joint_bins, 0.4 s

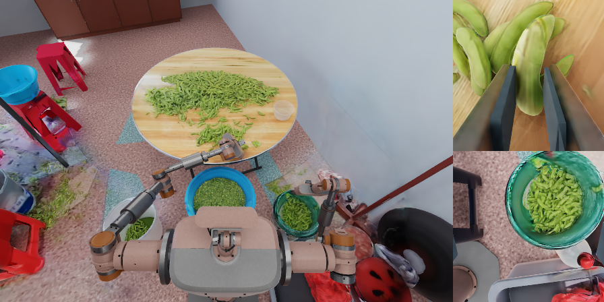R joints 121 -72 -79 -122 20 137 1, 376 -422 8, 31 -1 -95, -3 -100 0, 78. L joints -149 -106 162 -58 -31 66 -9, 649 -83 30, 47 -32 -82, -82 -51 -26, 15. Camera -158 7 1156, 57 -1 -82, 0 -100 2

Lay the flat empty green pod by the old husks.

128 128 128 128 128 128 128 255 128 128 128 128 128 127 128 98
